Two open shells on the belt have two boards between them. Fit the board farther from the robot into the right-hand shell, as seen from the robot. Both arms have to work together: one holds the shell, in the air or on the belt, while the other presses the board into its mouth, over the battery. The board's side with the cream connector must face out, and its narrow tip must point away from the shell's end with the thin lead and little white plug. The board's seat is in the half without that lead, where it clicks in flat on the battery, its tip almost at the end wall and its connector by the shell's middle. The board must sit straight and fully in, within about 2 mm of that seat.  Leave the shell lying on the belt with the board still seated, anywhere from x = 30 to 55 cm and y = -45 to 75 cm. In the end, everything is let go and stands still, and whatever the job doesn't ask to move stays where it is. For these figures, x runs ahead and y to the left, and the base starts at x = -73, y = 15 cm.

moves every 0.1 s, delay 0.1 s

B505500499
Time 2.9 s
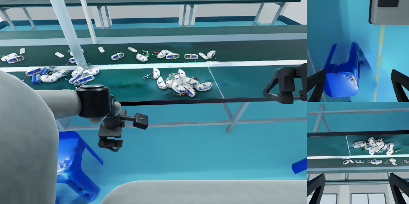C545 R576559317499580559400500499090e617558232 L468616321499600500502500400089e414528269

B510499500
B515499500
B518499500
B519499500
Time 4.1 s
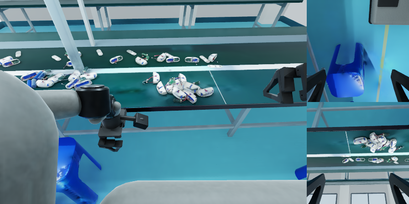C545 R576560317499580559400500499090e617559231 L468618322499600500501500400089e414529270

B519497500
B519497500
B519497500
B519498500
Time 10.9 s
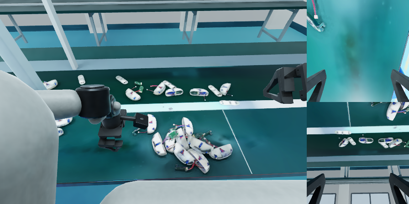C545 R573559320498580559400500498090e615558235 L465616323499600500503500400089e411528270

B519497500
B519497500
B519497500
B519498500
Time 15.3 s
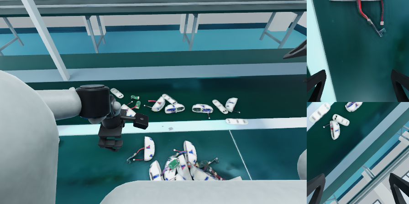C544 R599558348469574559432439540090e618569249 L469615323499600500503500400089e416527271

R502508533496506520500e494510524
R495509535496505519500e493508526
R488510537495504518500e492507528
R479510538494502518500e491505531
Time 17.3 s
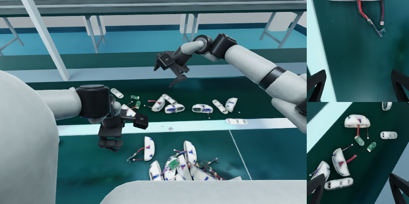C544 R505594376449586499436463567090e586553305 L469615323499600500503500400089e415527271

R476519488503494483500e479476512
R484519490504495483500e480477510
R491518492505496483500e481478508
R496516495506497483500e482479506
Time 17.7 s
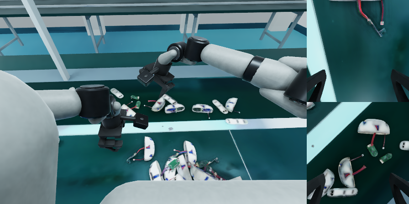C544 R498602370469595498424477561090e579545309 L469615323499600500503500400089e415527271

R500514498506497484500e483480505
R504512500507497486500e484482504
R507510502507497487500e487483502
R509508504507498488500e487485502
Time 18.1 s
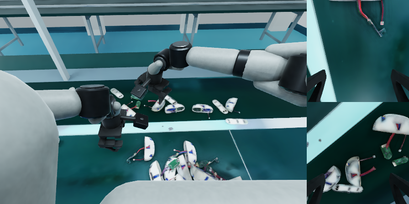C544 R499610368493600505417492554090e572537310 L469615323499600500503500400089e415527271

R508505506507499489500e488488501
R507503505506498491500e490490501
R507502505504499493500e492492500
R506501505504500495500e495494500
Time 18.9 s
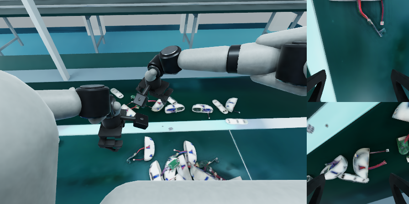C544 R502613369508599514415500552090e568532311 L469615323499600500503500400089e415527271

R501500502
R501500502
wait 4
R500503502500500500463 L492493511500500501460
R500506503500500500463 L484486522500500502460
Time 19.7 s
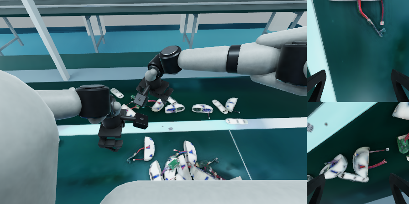C544 R503613370509599514415500552075e567532311 L469615324499600499502499400075e416526271

R500508503500499500478 L479482529501500503462
R499509502 L480483528501500503482
R499510502 L480485527500500503500
R499510502 L481485528500500503500e506490506
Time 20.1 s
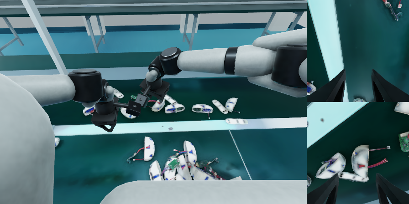C544 R504616372509598515415500552052e566533311 L460609335495600499503499400035e416523272

R499509502 L484488530501500503500e507494510
R499509503 L485491532501500503500
R498508503 L486494531500501503500
R498508502499499500500 L486498531500501503500
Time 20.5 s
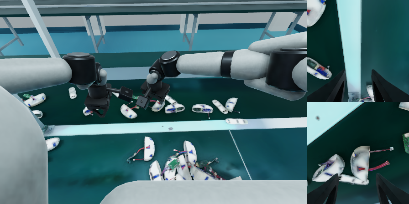C544 R504619374510598515415500552052e565536312 L452605347490599500503500400035e419522275

R497508502 L487500533500501503500
R498508503500498501500 L488501532500500503500
R498509502 L488503532499500503500
R499509502 L489505532499501503500
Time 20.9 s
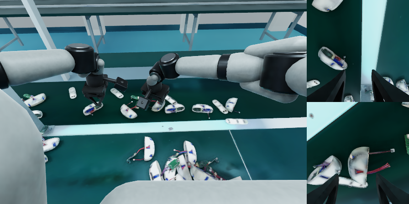C544 R504622376509598516414500550052e563538312 L445604361485599500503501400035e422525282

R498509502 L489505531500501503500
R498508503 L490505531500501503500
R498508502 L489505532499501503500
R498508502 L491505529499500502500
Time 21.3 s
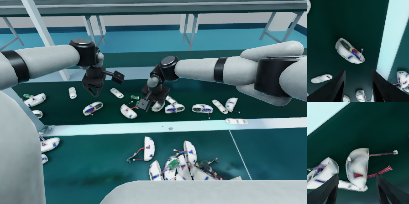C544 R505625377509598516414500551052e561540312 L438605374480598500503501400035e426529289

R498505501 L497505517
R497502499 L499505513499501501500
R497500499 L496504514e514501512
R498500499 L495502515500500502500e514500512
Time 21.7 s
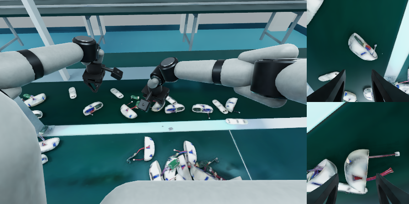C544 R504627378509598515414500550052e560541312 L435607381478598499503499400035e431532295

L498500513
L501498513
L499499510
L498501507
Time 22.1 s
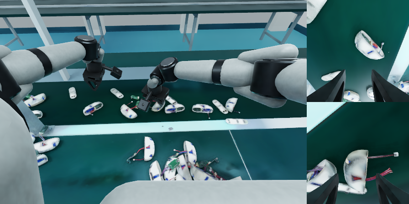C544 R504627378509598515414500550052e560541312 L434607385477597499503500400035e435533298

L499501506500501501500
L500501506e509497506
L500500506e510497506
L500498507
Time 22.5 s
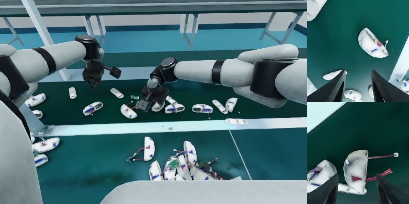C544 R504627378509598515413500550052e560541312 L432609386475597498503499400035e437533300

L502497507
L501499504
L501499502
L501499502
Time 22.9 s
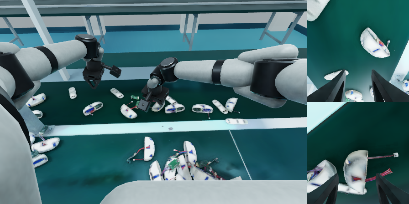C544 R504627378509598515413500550052e560541312 L433608387476597499503499400035e438533301

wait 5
R500507500499499500500
R500513500
R501511500
R500509500
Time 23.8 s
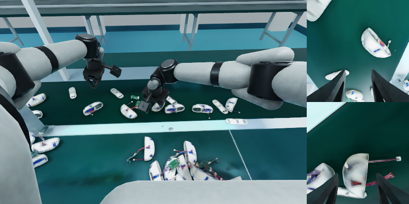C544 R504630377508599514413500549052e559543312 L433608388476597499502500400035e438533301

R500509502
R501509502
R500506500
R500504500
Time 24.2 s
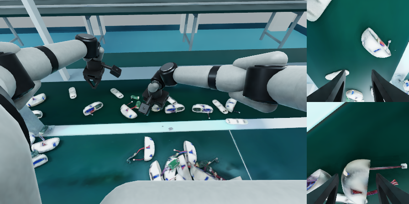C544 R504633378508599514413500549052e558544312 L433608388476597499502500400035e438533301

R500505501
R501507501
R501507501
R500506501
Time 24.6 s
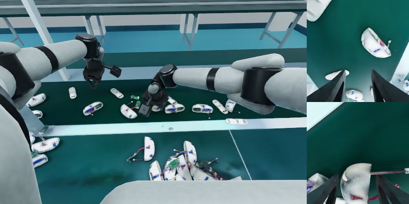C544 R504635378508599514413500549052e557545312 L433608388476597499502500400035e438533301

R500504501
hold
hold
hold
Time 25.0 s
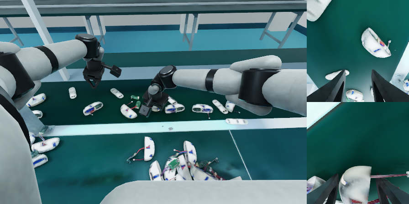C544 R504636379508599514413500549052e556546312 L433608388476597499502500400035e438533301

hold
R501500500500500500460
R501500500500500500460
R501500500500500500460
R500500499500500500460
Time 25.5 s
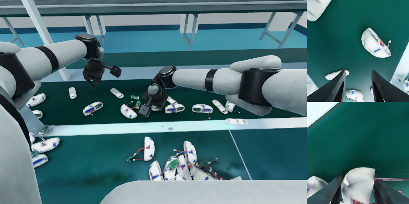C544 R504636379508599515413500549042e557546312 L433608388476597499502500400035e438533301

R500500500500500500460
R499485497500498503490
R499471493501497505490
R501461494502497507490
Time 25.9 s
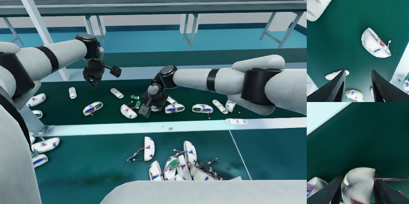C544 R503632375504599514411497546042e561544312 L433608388476597499502500400035e438533301

R503465493503496511490
R504472488503494514490
R505482483503492515490
R504487482503492515490
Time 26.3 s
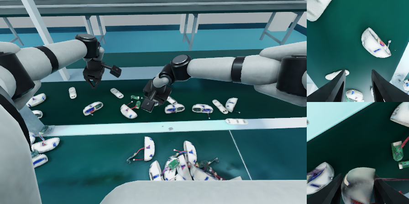C544 R502620371483597518410478537042e574537309 L433608388476597499502500400035e438533301

R503491481502492516490 Le504496502
R501491481502492516490 Le504495502
R502493484502493514490 L516502503
R502496485502493511490 L531505506
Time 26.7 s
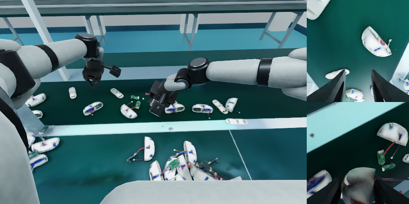C544 R502616364460590518414457525042e585536305 L434608388476597500503500400035e440533302

R501497487502494510490 L538507506
R499496486502494511490 L537507506
R499496485502494511490 L533508504
R500496486502494510490 L533508504
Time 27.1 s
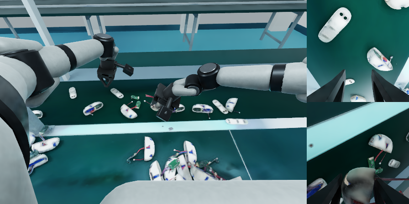C544 R502614360447583517419445517042e590536302 L448609392476597501502502400035e446534305

R500496486502494510490 L535508505
R500495486502494511490 L535509505
R500495486502494511490 L535509505
R500495486502494511490 L535512504e535504510
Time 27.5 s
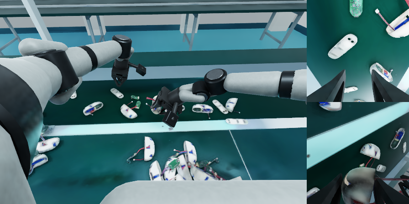C544 R502613354434574514427432509042e594538300 L461611395476597501502502400035e455536309

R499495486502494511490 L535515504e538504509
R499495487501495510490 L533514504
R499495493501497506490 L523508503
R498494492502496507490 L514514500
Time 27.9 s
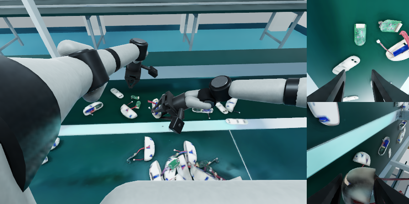C544 R502612349423563509437423503041e596541297 L476616397476597500502501400035e468539313

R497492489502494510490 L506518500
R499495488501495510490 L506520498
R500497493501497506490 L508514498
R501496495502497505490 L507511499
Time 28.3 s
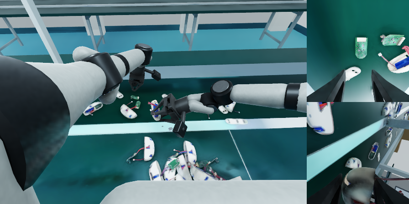C544 R501611345416554505446416497041e598543296 L477621398476597500503500400035e473542313

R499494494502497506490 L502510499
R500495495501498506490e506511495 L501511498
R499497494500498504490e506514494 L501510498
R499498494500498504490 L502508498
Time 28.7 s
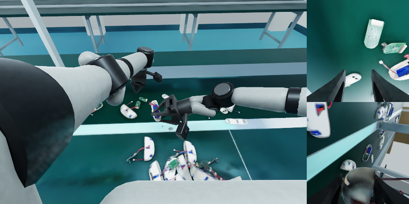C544 R501609343412547503453412494041e599546295 L478624398476597500503501400035e476544314

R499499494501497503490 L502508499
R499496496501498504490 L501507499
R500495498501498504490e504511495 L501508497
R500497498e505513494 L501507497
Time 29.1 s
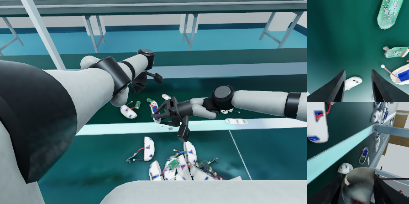C544 R501608342410543501457410491041e600549294 L478626398476597500503501400035e476545314

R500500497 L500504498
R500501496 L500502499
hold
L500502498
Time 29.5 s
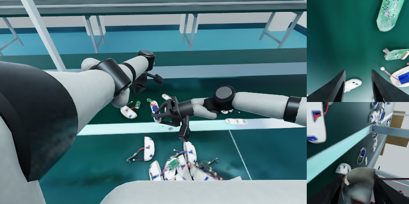C544 R501608341409542501458409492041e601551293 L478627398476597501503501400035e477546314

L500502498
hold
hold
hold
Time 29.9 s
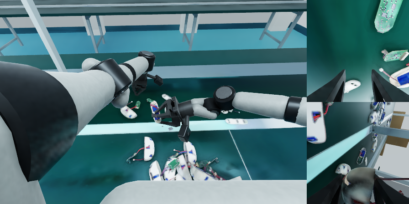C544 R501608341409542500458410492041e601551293 L478627397476597500502500400035e477545313

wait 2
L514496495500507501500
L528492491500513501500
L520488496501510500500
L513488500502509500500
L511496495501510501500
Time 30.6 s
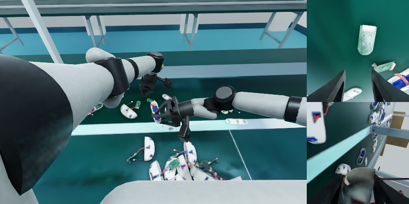C544 R501608341409542500458410492041e601551293 L489625395476597504485500401035e476542313

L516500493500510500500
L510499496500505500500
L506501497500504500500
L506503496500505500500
